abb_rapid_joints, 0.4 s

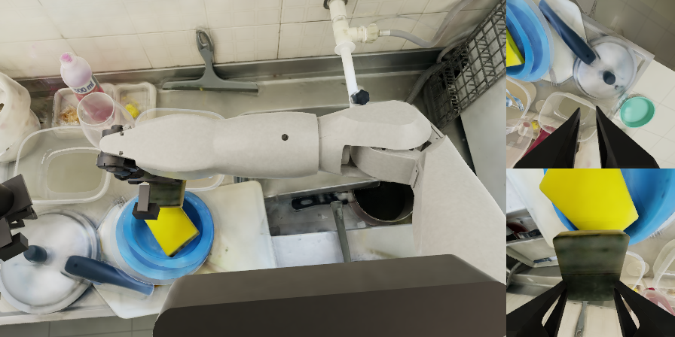R joints -64 -4 91 88 34 -4 97, 432 197 160, 11 -19 -98, 15 97 -17, 64. L joints 55 95 -80 -118 -20 -39 65, 345 460 204, -12 -6 -99, -42 91 0, 24. Camera 155 38 1012, 30 -2 -95, -7 -100 0
T_ROB_R: MoveAbsJ [-63.9,-3.7,91.4,88.4,33.7,-3.9,96.9], vmax, fine, tool0;
T_ROB_R: g_MoveTo 64.4;
T_ROB_L: MoveAbsJ [55.3,94.7,-80.1,-117.7,-19.6,-39.4,65.5], vmax, fine, tool0;
T_ROB_L: g_MoveTo 23.5;

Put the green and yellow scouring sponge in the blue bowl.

T_ROB_R: MoveAbsJ [-67.0,-1.6,95.9,92.3,30.6,-10.9,97.1], vmax, fine, tool0;
T_ROB_R: g_MoveTo 59.8;
T_ROB_L: g_MoveTo 24.0;
